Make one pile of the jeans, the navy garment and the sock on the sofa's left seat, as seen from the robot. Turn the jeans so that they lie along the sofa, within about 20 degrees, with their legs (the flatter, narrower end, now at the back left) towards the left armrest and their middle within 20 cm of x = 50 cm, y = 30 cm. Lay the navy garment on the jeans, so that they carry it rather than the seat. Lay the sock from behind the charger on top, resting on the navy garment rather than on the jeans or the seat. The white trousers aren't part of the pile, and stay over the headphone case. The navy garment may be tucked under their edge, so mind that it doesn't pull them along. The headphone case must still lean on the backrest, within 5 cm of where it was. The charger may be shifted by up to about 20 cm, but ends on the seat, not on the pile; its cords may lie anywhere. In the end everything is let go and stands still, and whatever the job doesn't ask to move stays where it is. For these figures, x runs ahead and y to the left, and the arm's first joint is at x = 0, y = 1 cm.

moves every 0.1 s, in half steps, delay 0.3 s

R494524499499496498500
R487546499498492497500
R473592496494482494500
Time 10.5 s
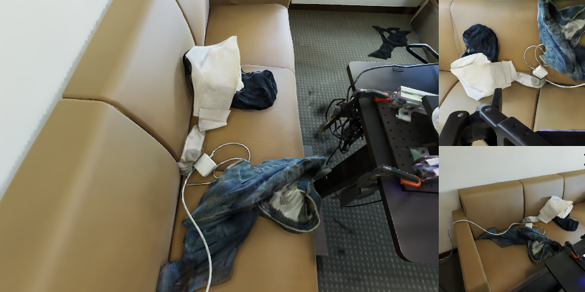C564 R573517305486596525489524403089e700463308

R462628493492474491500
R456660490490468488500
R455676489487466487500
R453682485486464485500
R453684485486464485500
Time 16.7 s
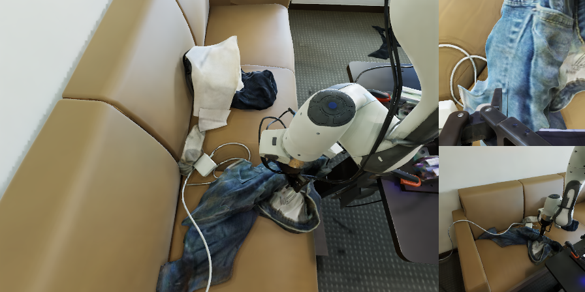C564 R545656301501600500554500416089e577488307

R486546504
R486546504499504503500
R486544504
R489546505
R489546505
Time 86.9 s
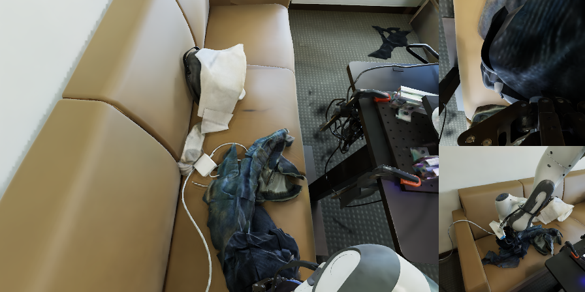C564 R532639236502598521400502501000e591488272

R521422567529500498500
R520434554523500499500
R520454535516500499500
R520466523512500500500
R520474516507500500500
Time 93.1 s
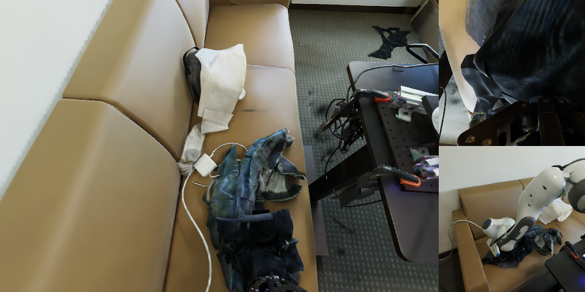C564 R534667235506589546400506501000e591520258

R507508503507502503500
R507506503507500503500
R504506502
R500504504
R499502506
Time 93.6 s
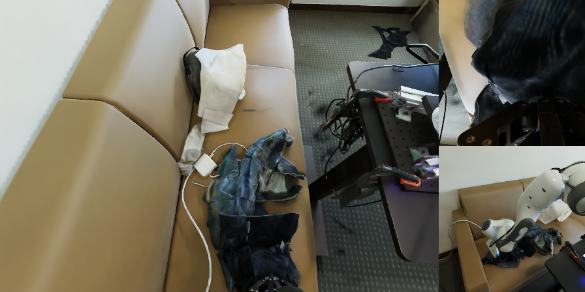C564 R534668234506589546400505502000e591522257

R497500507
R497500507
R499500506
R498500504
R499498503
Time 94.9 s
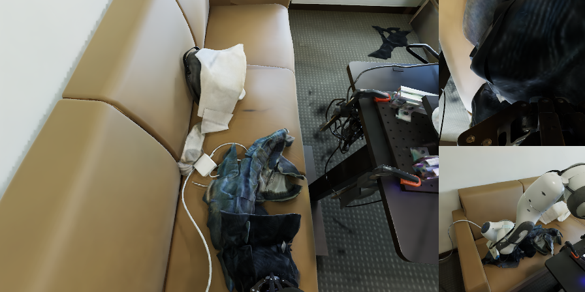C564 R535669234504587548400504502000e593524256

R498510494497500499522
R496506490497500499509
R495504489
R495502489
R495502489
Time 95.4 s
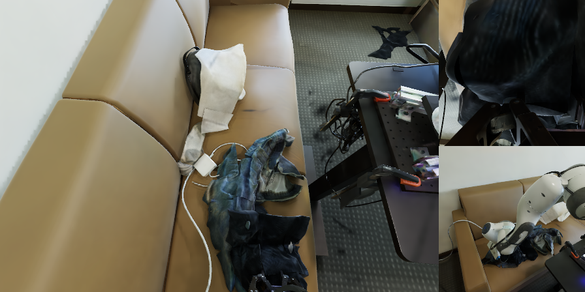C564 R535671236505587549400505502047e592525256

R495502489
R496502490
R496500493
R498500497
hold
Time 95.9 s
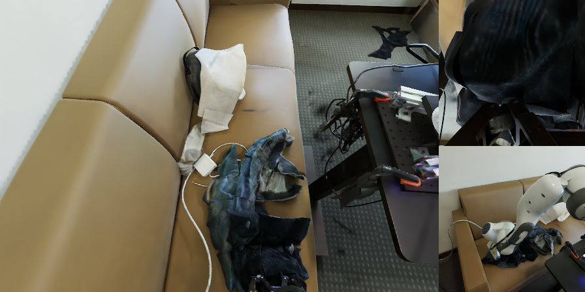C564 R535671235505587549400504502049e592525256

hold
hold
hold
hold
R494500499500500500540
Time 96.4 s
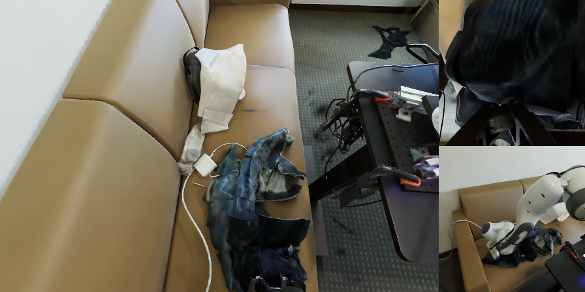C564 R534671234504587548400504502049e592526256

R486500500500500500540
R475500502500500500540
R469502503500500500528
R476504503500500500514
R479506504
R482504502
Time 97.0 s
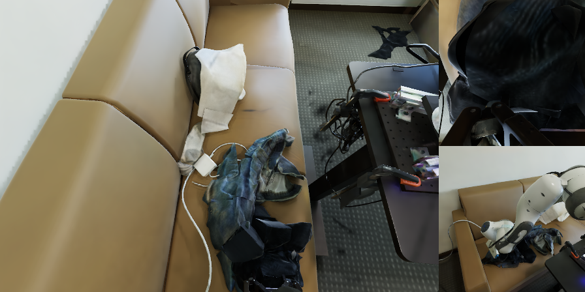C564 R532670234505588548400504502082e592526257

R482502502
R481502503
R479502504
R476504503
R476504503
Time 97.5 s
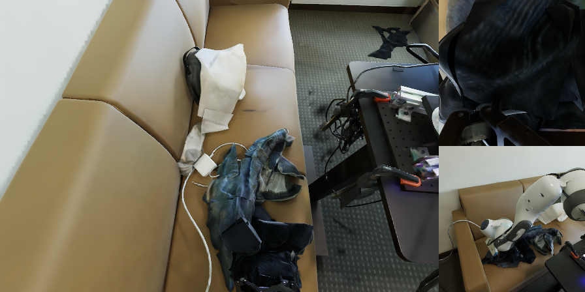C564 R528671234505588547400504502089e590529258

R481504503
R486504504
R490504504
R493504504
R493502504
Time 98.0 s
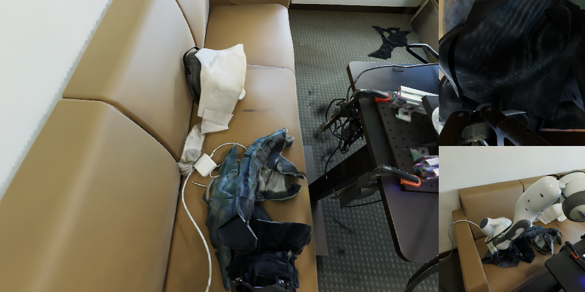C564 R526671235505588547400505502089e590531259

R493502504
R493502504
R495502503
R495502503
R496500505
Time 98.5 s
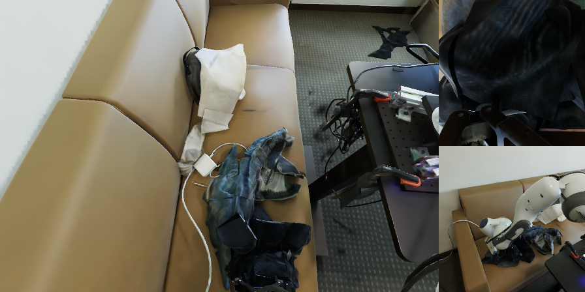C564 R525671235505588547400505502089e590531259

R498500504
hold
hold
hold
hold
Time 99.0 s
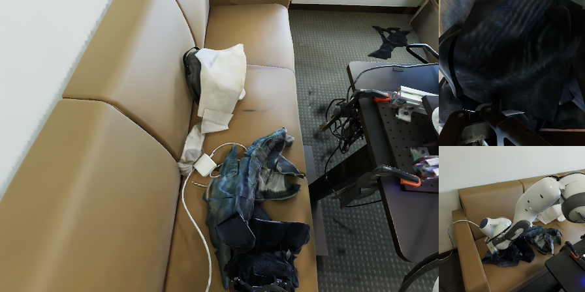C564 R525671235505588547400504502089e590532259

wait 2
R500496496498492508500
R499492491494484516500
R500488486488468522500
R509478487486458523500
R520470487486450516500
R530466488487446509500
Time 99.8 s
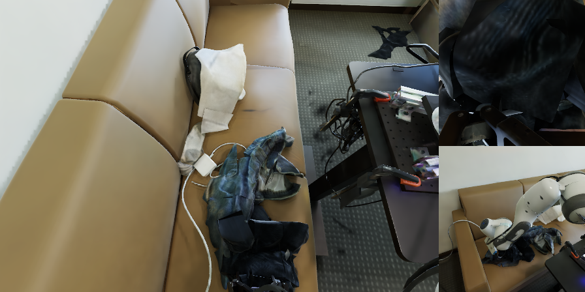C564 R523672234502589546400502500089e590532259

R536466486487442501500
R536468486486440497500
R538472485488440493500
R539474482489440490500
R540476481490440488500
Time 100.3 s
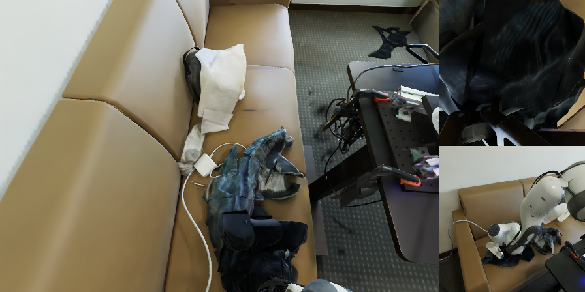C564 R521673229478592534405488470089e594523255

R542476480489440486500
R544476484489440483500
R547476484489440483500
R549476483488442481500
R549474483488442481500
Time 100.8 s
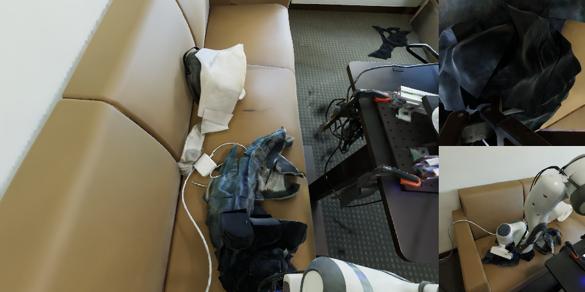C564 R524672225471594516426489434089e593518256

R548474486489452483500
R545474488491462487500
R538476490494476490500
R537476491495486492500
R534478490496492493500
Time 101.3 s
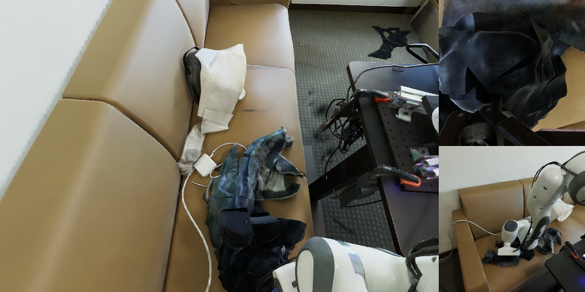C564 R527671223475597502453490412089e588516261

R532478491496494493500
R532478491496496493500
R532478491496496493500
R528480496496498493500
R520484501
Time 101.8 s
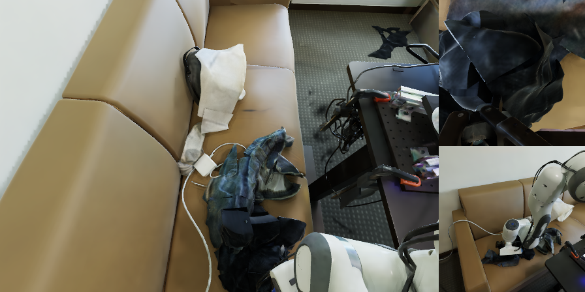C564 R528671223476597500459490409089e587515263

R512492504
R507500503
R503506501
R501508497
R498506497
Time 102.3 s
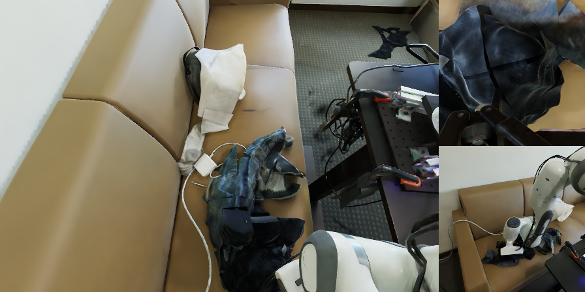C564 R531668222479598498460489409089e586511265

R495506496
R495506496
R495506496
R495506496
R495506496
R495506496
R495506496
R496506498
R497506499
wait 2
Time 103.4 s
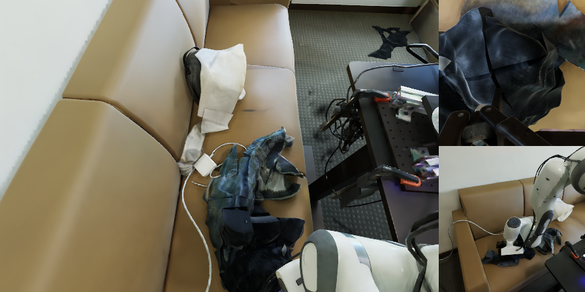C564 R532668222479598498460489409089e586511266

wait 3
R501482502
R501468502
R499446503
R502424506
R505384516
R512350526503504498500
